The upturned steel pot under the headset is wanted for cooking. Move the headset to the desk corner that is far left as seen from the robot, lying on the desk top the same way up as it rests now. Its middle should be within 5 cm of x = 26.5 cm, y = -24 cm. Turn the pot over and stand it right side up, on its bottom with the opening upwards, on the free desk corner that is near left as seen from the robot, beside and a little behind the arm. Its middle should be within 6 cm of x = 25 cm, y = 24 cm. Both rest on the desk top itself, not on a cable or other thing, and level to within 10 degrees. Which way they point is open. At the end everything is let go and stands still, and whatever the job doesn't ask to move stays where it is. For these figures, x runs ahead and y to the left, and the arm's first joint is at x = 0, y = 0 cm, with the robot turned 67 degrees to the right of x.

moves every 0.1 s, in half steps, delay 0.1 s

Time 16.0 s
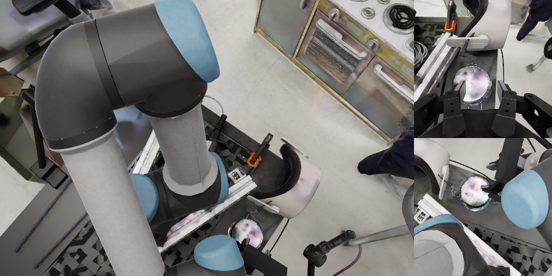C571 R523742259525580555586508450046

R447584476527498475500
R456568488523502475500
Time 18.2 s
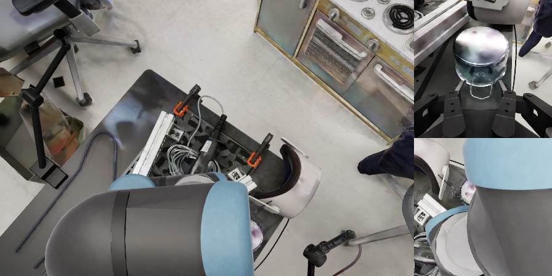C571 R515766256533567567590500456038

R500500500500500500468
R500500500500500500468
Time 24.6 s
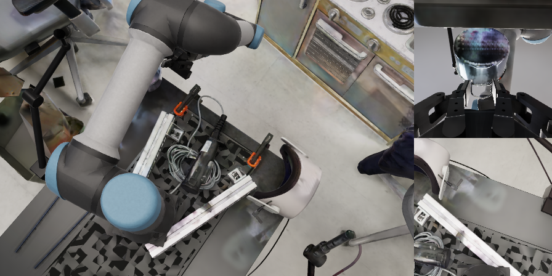C571 R460745390454433441579500438032

hold
hold
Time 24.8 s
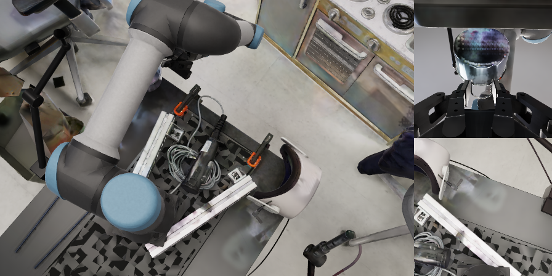C571 R460745390454433442579500438032

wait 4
R500530496
R499586488
R497610482
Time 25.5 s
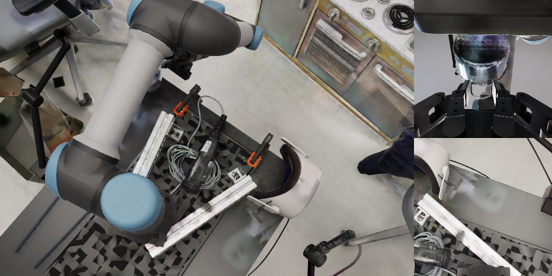C571 R459751390454433442579500438032

R499572488
R502522494
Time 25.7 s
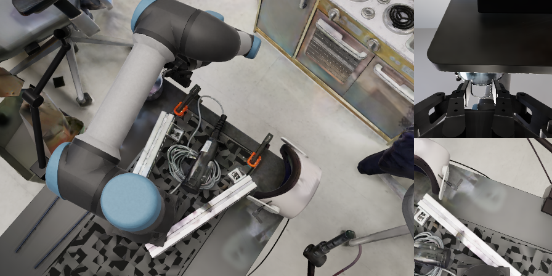C571 R459760388454433442579500438032

hold
hold
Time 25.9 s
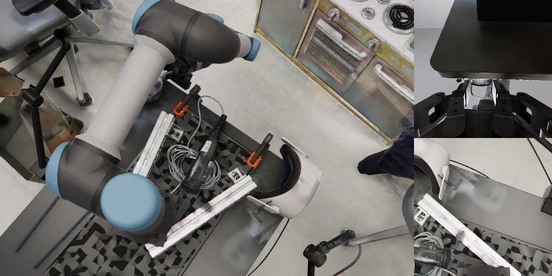C571 R459760388454433442579500438032

hold
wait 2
R500500500502500500528
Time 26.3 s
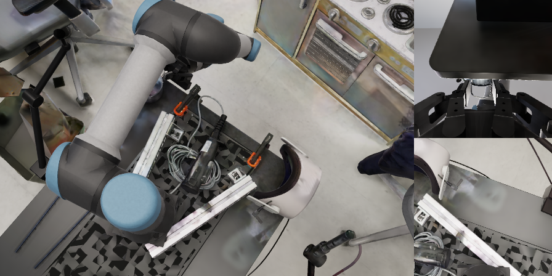C571 R459760388454433442579500438032

R500500500502500500528
R500500500500500500528
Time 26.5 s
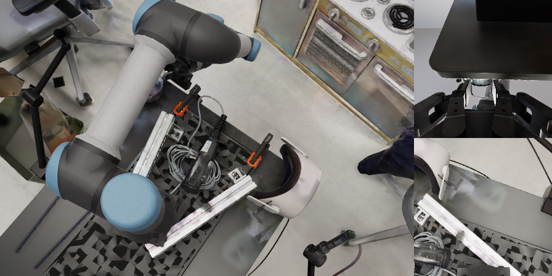C571 R459760388454433442579500438036

R500500500500500500520
R500498500500500500508
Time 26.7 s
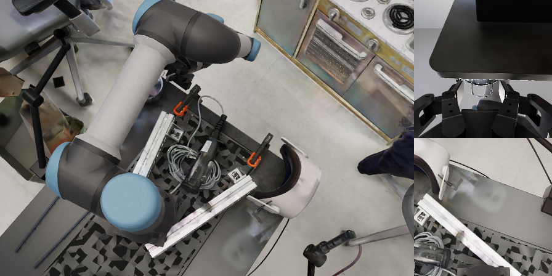C571 R459760388454433442579500438055

hold
hold
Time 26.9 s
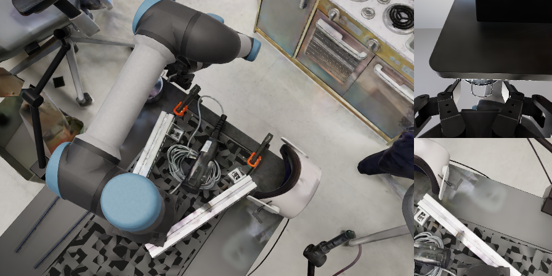C571 R459760388454433442579500438059

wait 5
R515484521500500500525
R530468539500500500525
